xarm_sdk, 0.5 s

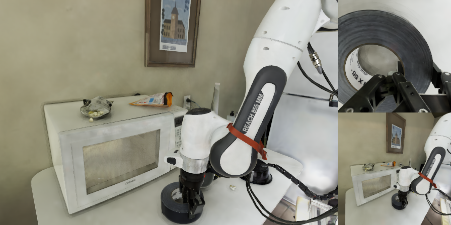R 414 129 57, 0 0 -100, -84 54 0, 41. Camera 197 552 534, 57 -76 -29, -79 -61 5
arm.set_servo_cartesian([413.7, 128.5, 57.3, 180.0, 0.0, -123.0])
arm.set_gripper_position(400)

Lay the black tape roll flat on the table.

arm.set_servo_cartesian([415.1, 130.1, 32.0, 180.1, 0.2, -123.7])
arm.set_gripper_position(23)
